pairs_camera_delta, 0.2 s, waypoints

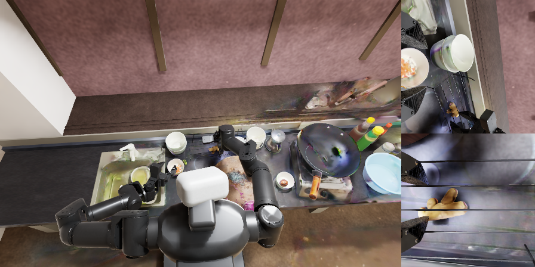R 130 110 1528, -3 41 91, -14 -90 41, 51. L -185 183 1283, 29 -44 85, 95 25 -19, 63. Camera 1353, -1 -56 -83

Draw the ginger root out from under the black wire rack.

R: position x=-7 y=+5 z=+0 rotation rx=-0.4 ry=-0.2 rz=-0.4 grip=-1 | L: position x=+0 y=+0 z=+0 rotation rx=+0.0 ry=+0.4 rz=+0.5 grip=-1
